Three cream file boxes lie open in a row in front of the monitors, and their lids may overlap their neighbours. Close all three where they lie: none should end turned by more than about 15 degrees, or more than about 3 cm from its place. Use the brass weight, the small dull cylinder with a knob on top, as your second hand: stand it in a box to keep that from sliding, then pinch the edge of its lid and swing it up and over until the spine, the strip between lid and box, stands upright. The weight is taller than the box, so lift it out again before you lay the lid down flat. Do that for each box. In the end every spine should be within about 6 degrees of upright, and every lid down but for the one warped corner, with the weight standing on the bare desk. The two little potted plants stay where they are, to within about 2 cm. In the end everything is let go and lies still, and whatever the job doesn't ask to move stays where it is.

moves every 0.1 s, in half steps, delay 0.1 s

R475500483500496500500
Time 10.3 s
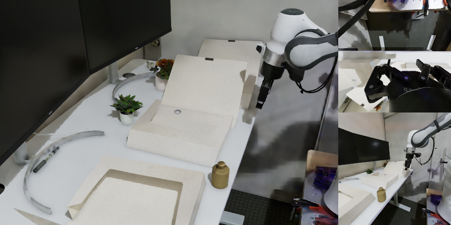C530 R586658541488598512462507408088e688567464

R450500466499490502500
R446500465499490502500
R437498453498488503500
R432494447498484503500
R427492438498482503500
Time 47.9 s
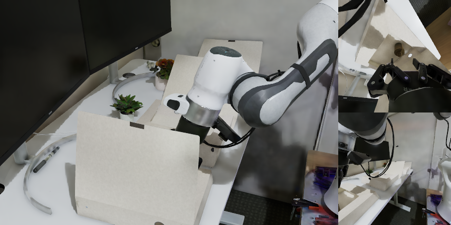C530 R503654432467593487536500407070e633560474

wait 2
R502496501
R503498502
R503498502
R503498502
R504498501
R504498501
R504498501
R504498501
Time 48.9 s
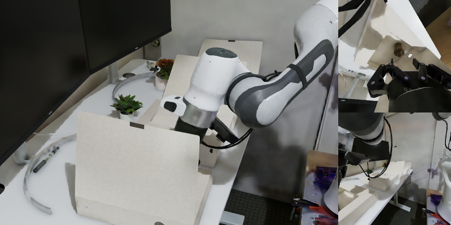C530 R502654431468594487536500407070e631561474

R504498501
R504500501
R504500501
R503502502
R503502502
R503502502
hold
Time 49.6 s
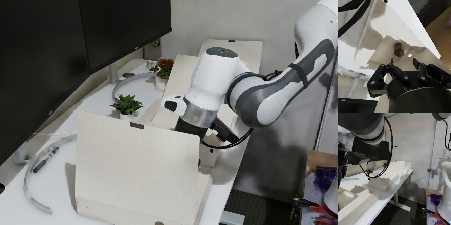C530 R502654431468594487535500407070e631560474

hold
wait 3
R487522497
R477546494
R465572490
R454588487
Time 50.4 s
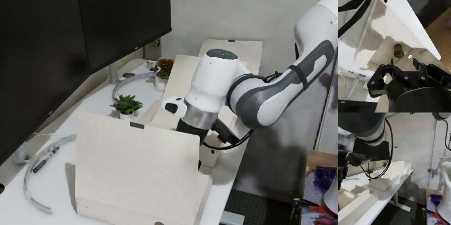C530 R503657431469594488535499406070e630561474

R454582487
R460574486
R464560487
R467550490
R472538491
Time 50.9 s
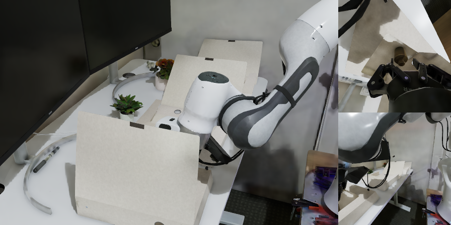C530 R500669430469594488535499406070e622564473

R473534492
R476528491
R478526493
R479526494
R479526494
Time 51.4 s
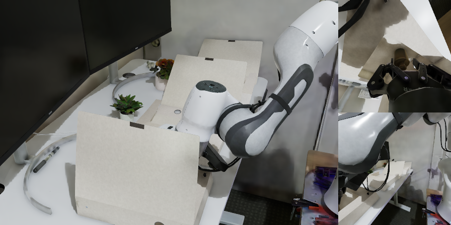C530 R498675430469594488535499406070e619565473

R481528495
R481524495
R482518496499500504463
R482512496499500504463
R485510496499500504467
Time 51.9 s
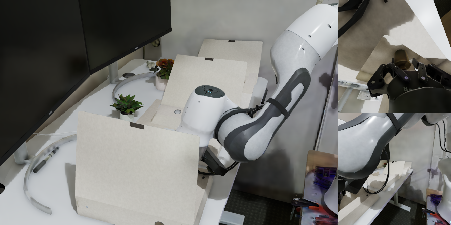C530 R498678430469594488535500406062e617566472

R488510493500498503476
R489510491500498503481
R489510491499498502481
R489510491499500502481
R491510493
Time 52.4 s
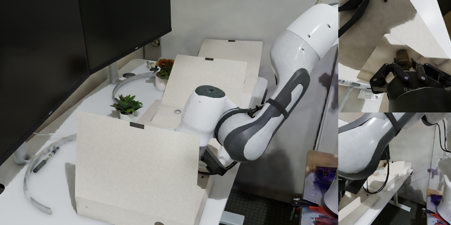C530 R497678430468594488535500407053e617566472

R492510494
R494510495
R494510495
R495510496
R495510496
R495510496
R495510496
R495510496
R495510496
R495510496
R495510496
R495480496
R495450496
R503412500
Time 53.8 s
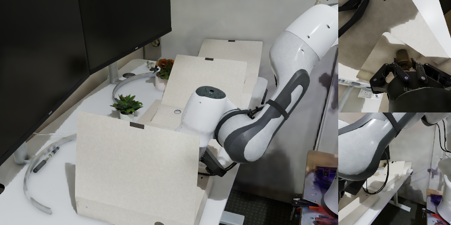C530 R496678430467594488535500406053e617566472

R510376503
R532342518
R530352521
R555342530
R563362549499500504490
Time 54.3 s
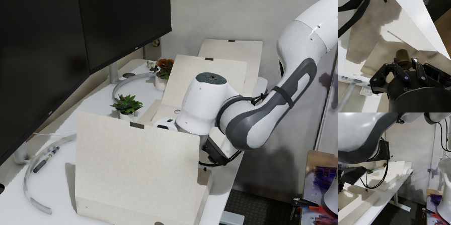C530 R499668430469594488535500406053e622564473

R571378568499504504490
R573388582499506504490
R558408569
R545420576499506504490
R533432584498508506490
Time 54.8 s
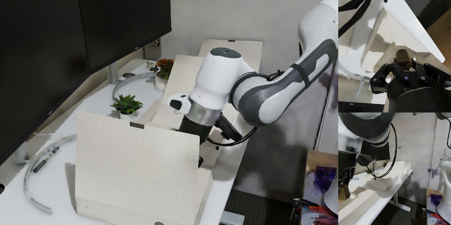C530 R507656439469594490531500405053e635559475

R525436598496512505490
R520438582496508505490
R517436585496510505490
R517436585498510506490
R517436592498512506490
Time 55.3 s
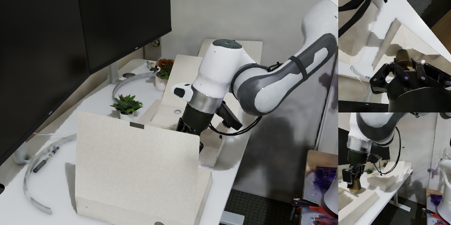C530 R509656454468595493523501403053e640558477

R518436575498508506490
R517436579498510506490
R517436582498510506490
R517436592498512506490
R516436576498508506490
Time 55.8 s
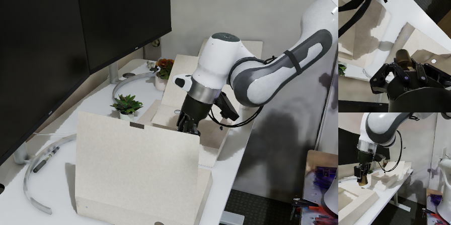C530 R509656469468595496514501401053e642558479

R517436579498508506490
R517436582498510506490
R517436592498512506490
R518438575498508506490
R517438579498508506490
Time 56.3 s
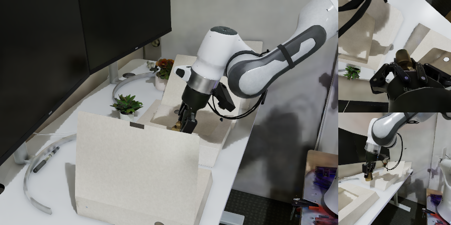C530 R509655485468595499505501400053e643558481

R517438582498510506490
R515436591498512506490
R516436574498508506490
R513436577498508506490
R511436580498510506490
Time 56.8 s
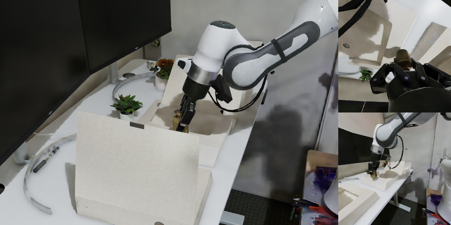C530 R510655499468595502497501400053e643558482

R509436589498512506490
R506436573499508507490
R502436578499508507490
R500436584501508506490
R497436594501510506490
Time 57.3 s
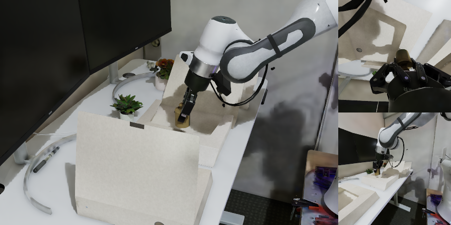C530 R513655514468594504488500401053e643558484

R497438579501508506490
R496448583499508504490
R495454585499508504490
R494460595499510504490
R493456576499508504490
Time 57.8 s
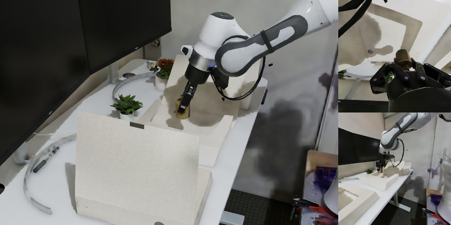C530 R514655528468594507479501402053e640558486

R491478559499506507490
R490500545499504507490
R486520540498502509490
R488506531498500509490
R490514523498500509490
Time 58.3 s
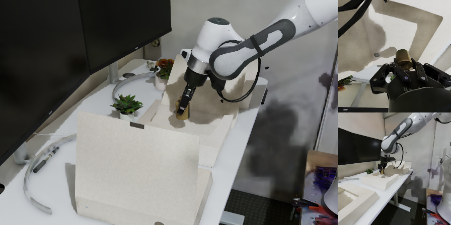C530 R514664538470595509474501403053e634560488

R490514515500498510490
R491512511499498512490
R493498509499498512490
R494490508500498510490
R491482508500498510490
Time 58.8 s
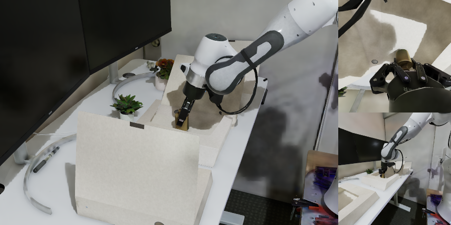C530 R514677540471595509473501404053e627562490

R491476505500498510490
R493478505498496509490
R496486505498496509490
R498490503499498507490
R499496502498498506490
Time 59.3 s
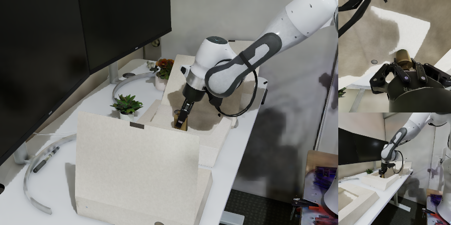C530 R513678540468594510474501404053e626562490

R500502503
R502508501
R502512501
R502512501
R502512501
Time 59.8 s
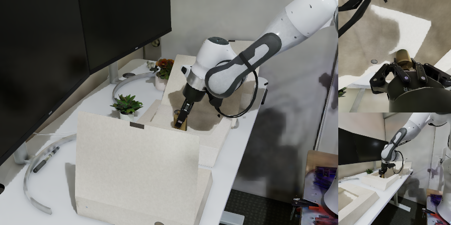C530 R513678540467594510474501404053e626562490

R502512501
R504512501
R504512501
R504512501
R504512501
R504512501
R504512501497498500516
R504512501497498500516
R504512501497498500516
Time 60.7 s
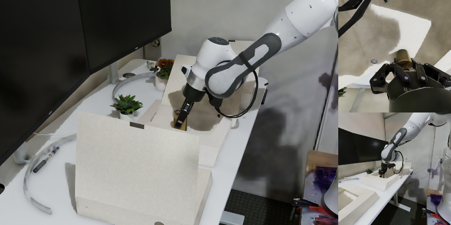C530 R512678540466594510474501404056e626562490

R504508501499498502509
R503496502
R504488501
R504486501
R504486498
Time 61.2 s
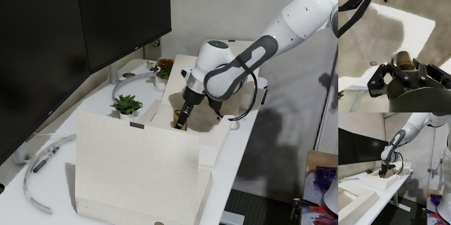C530 R512681541466594509474500403069e624563491

R505488497
R504492495
R507498495
R494470501490502500500
R481438508482504504500
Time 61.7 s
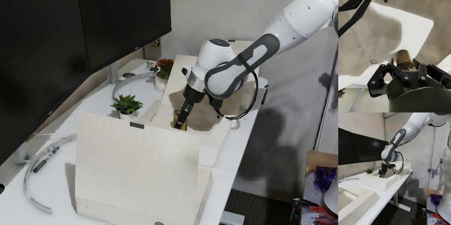C530 R512679541465593509474500403069e626563491

R470396525471506508500
R465366541464508510500
R484362566460508512500
R502370585460508512500
R519404589467506510492
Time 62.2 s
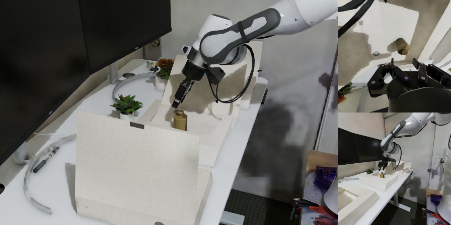C530 R510659546459591492470478407069e631561492

R528432588472506506492
R529452579478504503493
R518472558484502500500
R519474560484502500500
R521476564483504502500
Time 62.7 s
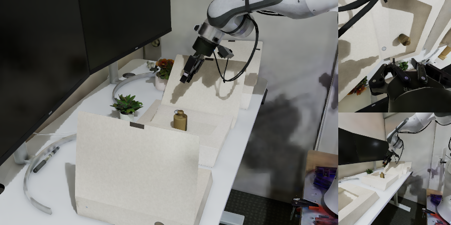C530 R517645560453586480468463413060e634561495

R528472578482504501500
R521480570484504500500
R522478573484504500492
R523476574484504500492
R528472581482504501494
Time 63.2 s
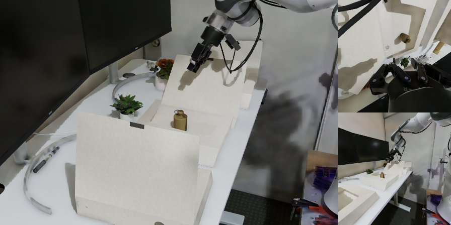C530 R524638571449582472468452418055e634562499

R520480572486502499500
R522480576486502499496
R523480577484502500500
R529476583482504501500
R523484574486504499500
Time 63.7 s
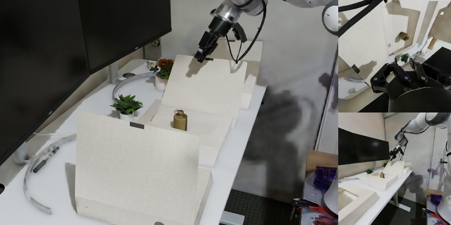C530 R531631580446577466468444424048e632563504

R527494579486502499500
R527502582484502498500
R534506590484502498500
R539524596484502498493
R540538598487502497493
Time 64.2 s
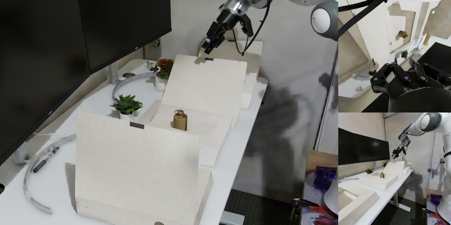C530 R539626594441570459469434432047e630568513

R534548590488500496495
R529562583489500494500
R525568578489500494500
R519566566491500495500
R499566540492498494500
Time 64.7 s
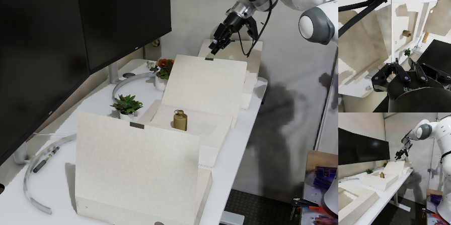C530 R547631607439566456469429437041e628575524

R484560518495498493500
R470554502496498492500
R473542499498498493500
R474538500501500493500
R478536503501502493500
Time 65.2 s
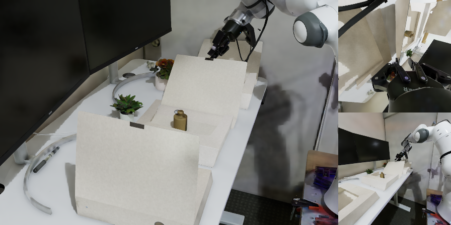C530 R546640609439564453470427439041e626579529

R479538501502502494500
R480538500501502493500
R481540498501502493500
R481540498501502493500
R481540498501502493500
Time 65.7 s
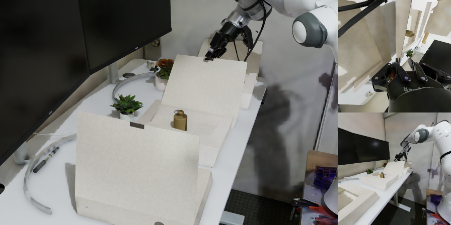C530 R544642608440564453470427439041e625580529

R484536500501502493500
R488532503501504493500
R491528505502504494500
R493526505502504494500
R493524505501502493500
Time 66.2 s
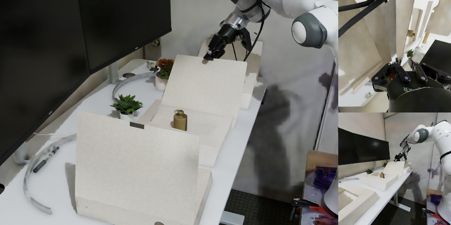C530 R542643607440564453470427439041e624580529

R495524503499502494500
R495522503499502494500
R496518505
R499512504
R502504504
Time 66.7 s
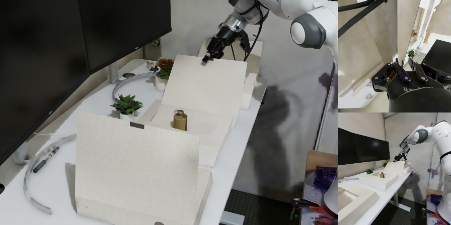C530 R541646607440565453469427439041e623580529

R505500504
R505496504
R503496502
hold
hold
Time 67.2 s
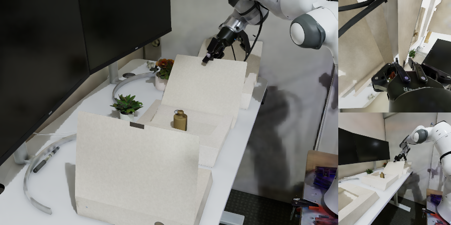C530 R542647608440566454467428439041e623580529

hold
hold
hold
hold
hold
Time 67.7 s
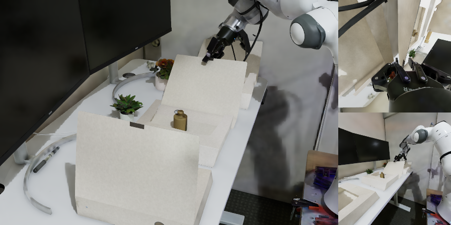C530 R542646608441566454467428439041e623580529

R498498499498500499460
R500496500498500499460
R498478496496500502462
R496460492493500502472
R496450479492500504481
